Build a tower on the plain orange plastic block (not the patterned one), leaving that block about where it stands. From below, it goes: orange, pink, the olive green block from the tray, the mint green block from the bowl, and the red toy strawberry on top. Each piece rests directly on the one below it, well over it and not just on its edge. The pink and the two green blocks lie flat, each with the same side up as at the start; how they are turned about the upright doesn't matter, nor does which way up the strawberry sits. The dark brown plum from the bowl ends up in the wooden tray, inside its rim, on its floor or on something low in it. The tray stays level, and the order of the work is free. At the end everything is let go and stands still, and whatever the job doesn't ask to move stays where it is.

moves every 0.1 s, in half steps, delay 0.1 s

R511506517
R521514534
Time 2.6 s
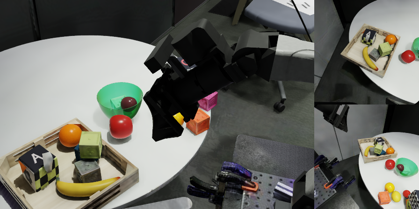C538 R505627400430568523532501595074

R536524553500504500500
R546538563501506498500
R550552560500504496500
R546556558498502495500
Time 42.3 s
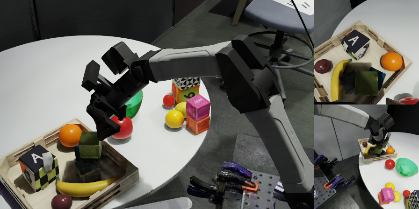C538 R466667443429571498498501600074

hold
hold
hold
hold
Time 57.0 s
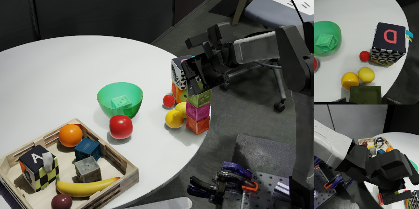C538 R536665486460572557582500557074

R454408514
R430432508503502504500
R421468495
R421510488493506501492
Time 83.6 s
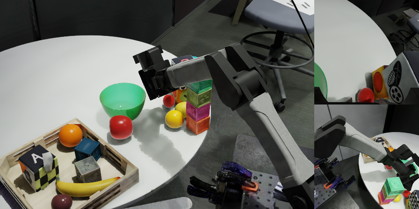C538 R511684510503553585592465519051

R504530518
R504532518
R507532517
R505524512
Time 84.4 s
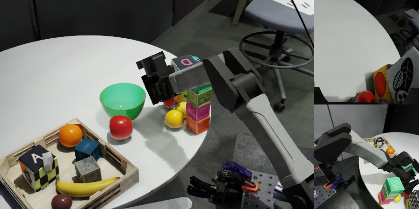C538 R513690514501552585592466519051

R508530502
R509530500
R511534501
R512534499
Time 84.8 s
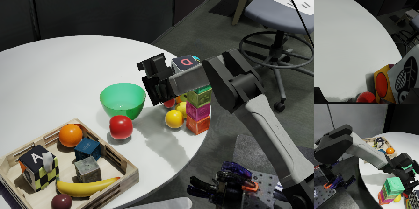C538 R513692514501552586592466519051

R511532497
R510528494
R508524493
R508524493
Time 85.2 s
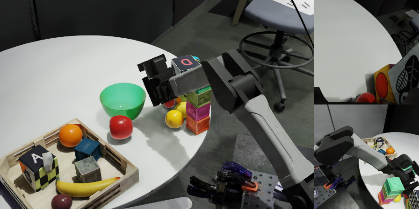C538 R513693515501551586592466519051

R508526493
R509526491
R509526491
R509522491
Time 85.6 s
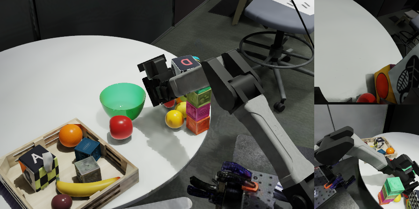C538 R513694515501551586592466519051

R507516495
R504508497
hold
hold
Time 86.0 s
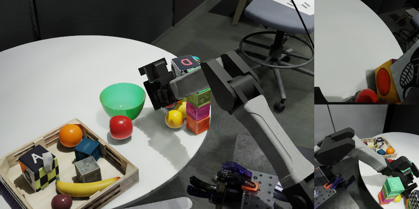C538 R514696514502553585592466520051

hold
R500498500501500503476
R500496500501500503476
R498496499502500501487
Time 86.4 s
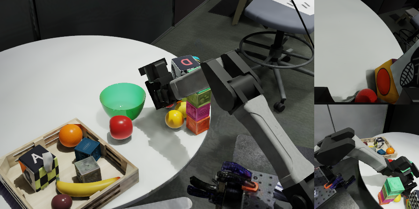C538 R514696514501552585592466520038

R500494500500500500490
R500494500500500500490
R500496500500500500490
R500494500
R500496500
R500496500
R500496500
R500496500
R500496500
R500496500
hold
R500496500
hold
hold
R500496500
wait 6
R496476503504498502490
R492456507506498506490
R482428504508496506490
R471398503511496508490
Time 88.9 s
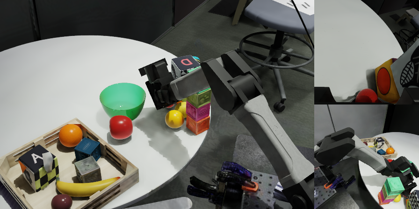C538 R514696514500553585592466520038

R464364495511496508490
R456342486510496507490
R457330475507496504490
R450326467505494503490
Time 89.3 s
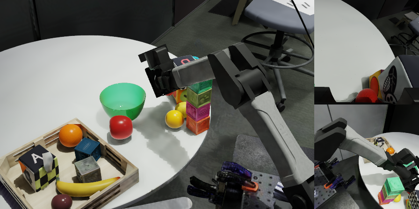C538 R512678513499551586592467521038

R461324459504492502490
R479324455502492501490
R512330452500492500490
R532336452500492500490
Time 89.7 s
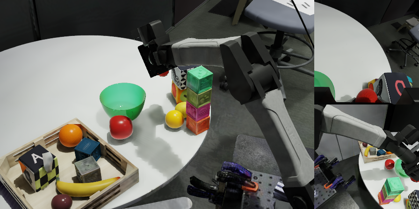C538 R509654507495550586591468524038

R550348445500490500490
R560362441499488497490
R582382439497488496490
R595402439496488495490
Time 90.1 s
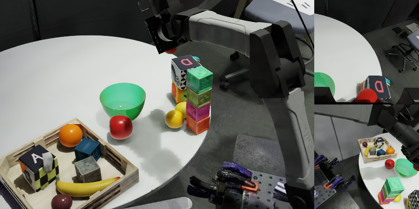C538 R517629499489548587591469529038

R601416438495488493490
R596418438495486493490
R578464442494484494490
R564508443494484494490
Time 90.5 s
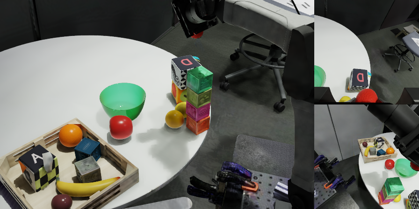C538 R534615490487549586589468531038

R539536457494486494490
R501556485496488495490
R475550509504490502490
R468542517509492505490
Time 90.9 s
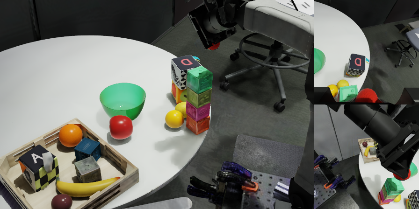C538 R541625483486557581586467538038

R466530521511492506490
R466516522513494505490
R469502524515494506490
R470504523513496505490
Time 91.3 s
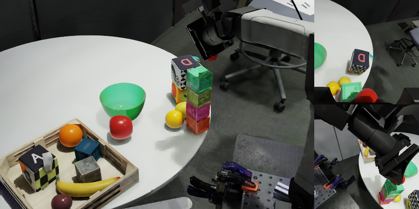C538 R540631483485556581586467539038

R470508518511496506490
R470510518509496505490
R468514517509496505490
R469516515507496504490
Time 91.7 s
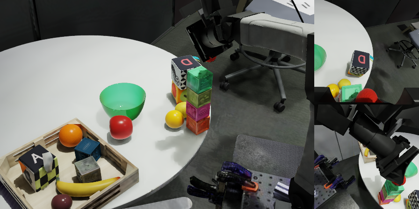C538 R540633484484555582586467539038

R469520515507496504490
R469518515505496503490
R469514515505496503490
R472510515505496503490
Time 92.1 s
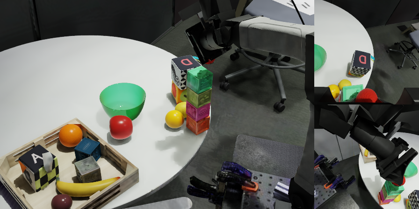C538 R539634484484554582586467539038

R472510515505496503490
R473512513
R473512513
R479512509
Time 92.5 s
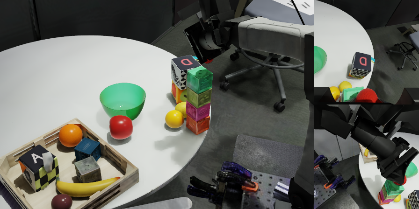C538 R537634485482553583586467539038

R487508507
R495500504
R498496504
hold
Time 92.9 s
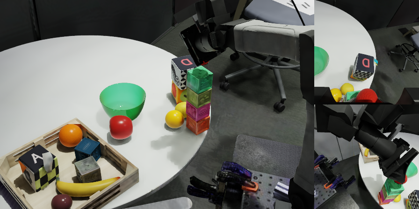C538 R536636486481552583586467540038

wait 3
R501508498
R501518498
R501526498
R501528498
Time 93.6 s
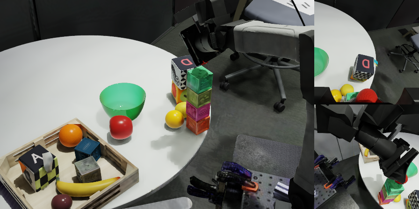C538 R536637486481552583586467540038

R498524499
R497514501
R498514499
R500516500
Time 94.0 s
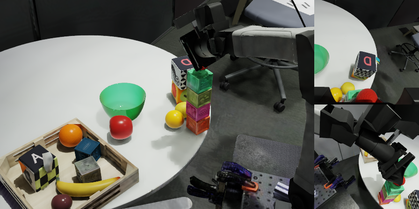C538 R535640486481552583586467540038

R501520498
R501516498
R500510500
R499504502
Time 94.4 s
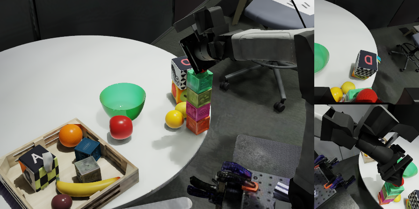C538 R535642486481552583586467540038

hold
hold
R501504498
hold
R501504498498502499531
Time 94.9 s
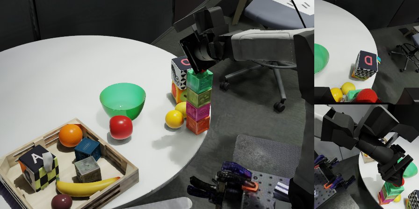C538 R535642486481552583586467540038

R501504498498500499531
R501502498500500500523
hold
hold
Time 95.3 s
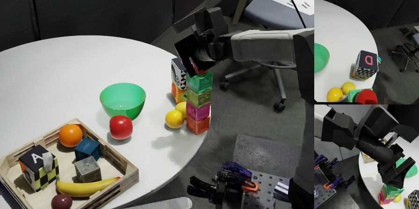C538 R535643486481552583585467540068

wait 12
R494478499
R487458495
R474426489
R463394480
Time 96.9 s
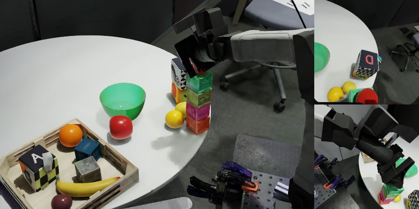C538 R534641485480553583585467541068

R462398460
R474426443496506498500
R489462431491510495500
R501472437492512494500
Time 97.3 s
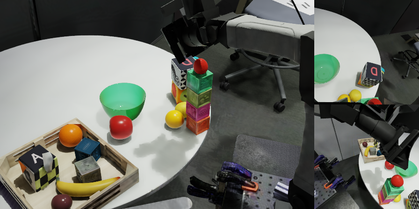C538 R524629480476551583584467544068

R506466451496512498500
R512458468500512500500
R514454473504510502500
R510454476504510502500
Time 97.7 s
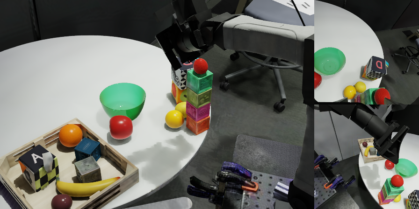C538 R523629474479554582583466544068

R507454474504508502500
R505458473503508504500
R506458476503508504500
R508456477503508504500
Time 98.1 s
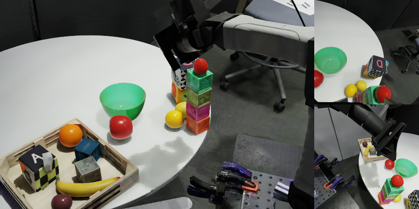C538 R522628472479554582583466544068

R508454477503508504500
R509456482503508504500
R511458488504508505500
R514460491505508503500
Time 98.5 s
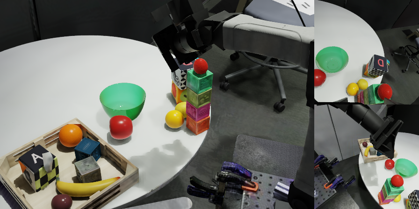C538 R521628470479554582583466544068

R514460491505508503500
R512462490504508502500
R511462492503506504500
R510466494504506505500
